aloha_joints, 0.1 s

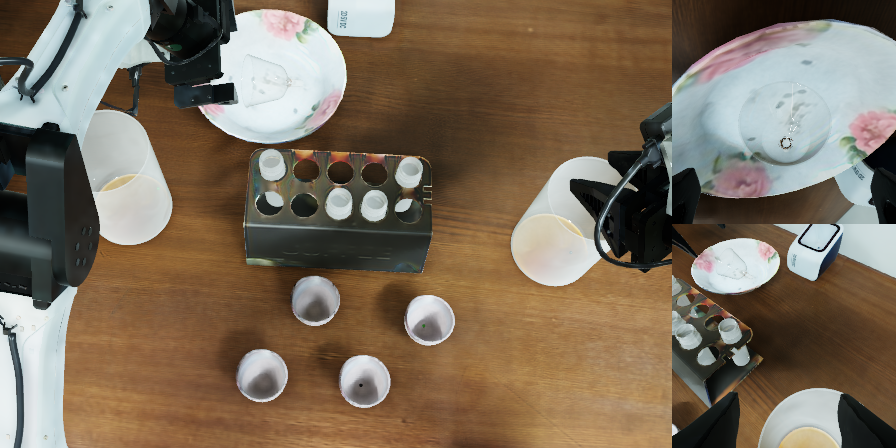R joints -31 73 55 -40 -54 -48, 319 -272 230, 67 55 -50, 61 -79 -5, 48. L joints -11 135 122 -57 17 -105, 520 105 100, 25 -35 -90, 97 7 24, 86. Camera 4 3 856, 38 -4 -92, 1 -100 4
[-0.200, 2.363, 2.130, -1.001, 0.300, -1.835, 0.87, -0.533, 1.265, 0.954, -0.698, -0.942, -0.846, 0.49]

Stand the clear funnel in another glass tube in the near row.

[-0.210, 2.385, 2.113, -0.954, 0.291, -1.861, 0.88, -0.533, 1.265, 0.954, -0.698, -0.942, -0.846, 0.50]
